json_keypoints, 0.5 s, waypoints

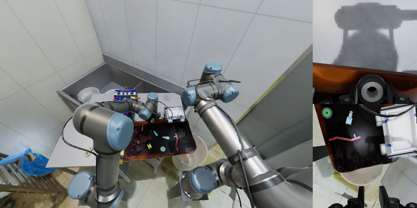R 378 -337 318, 0 0 -100, 99 -11 0, 24. L 478 -56 18, -1 1 -100, 26 -97 -1, 43. Camera -92 -51 951, 63 -4 -77, -4 -100 2
{"right": {"points": [377.9, -337.5, 438.4, 355.6, -334.8, 318.5, 399.6, -339.6, 318.4]}, "left": {"points": [478.2, -57.2, 137.6, 485.7, -86.8, 17.4, 469.4, -25.7, 17.9]}}

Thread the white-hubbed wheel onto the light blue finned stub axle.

{"right": {"points": [369.2, -309.0, 417.7, 348.5, -313.4, 297.6, 390.7, -301.8, 297.8]}, "left": {"points": [478.2, -57.3, 137.5, 488.2, -96.5, 17.1, 466.8, -16.1, 17.9]}}
